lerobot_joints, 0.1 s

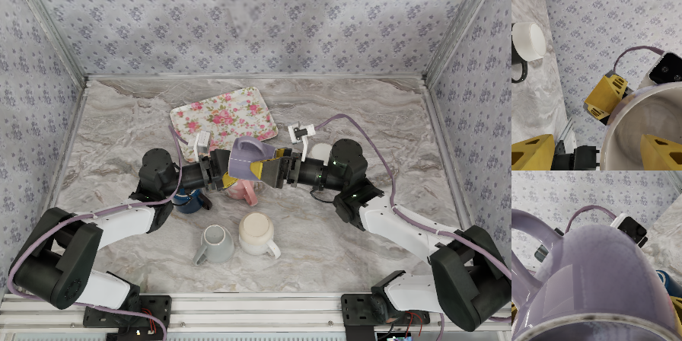R joints 31 74 36 37 -45 46, 255 -9 264, 23 97 -2, 67 -18 -72, 84. L joints -27 82 29 53 49 -81, 272 33 219, 27 -96 -2, -13 -5 99, 53. Camera -162 -1 958, 50 0 -87, 0 -100 0
{"right_j1.pos": 31.3, "right_j2.pos": 73.9, "right_j3.pos": 35.9, "right_j4.pos": 37.2, "right_j5.pos": -45.0, "right_j6.pos": 45.6, "right_grip.pos": 90, "left_j1.pos": -27.1, "left_j2.pos": 82.5, "left_j3.pos": 29.1, "left_j4.pos": 52.5, "left_j5.pos": 49.1, "left_j6.pos": -81.5, "left_grip.pos": 57}

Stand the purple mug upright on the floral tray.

{"right_j1.pos": 31.3, "right_j2.pos": 73.9, "right_j3.pos": 35.9, "right_j4.pos": 37.2, "right_j5.pos": -45.0, "right_j6.pos": 45.6, "right_grip.pos": 46, "left_j1.pos": -27.4, "left_j2.pos": 82.6, "left_j3.pos": 30.8, "left_j4.pos": 52.3, "left_j5.pos": 48.3, "left_j6.pos": -80.1, "left_grip.pos": 56}
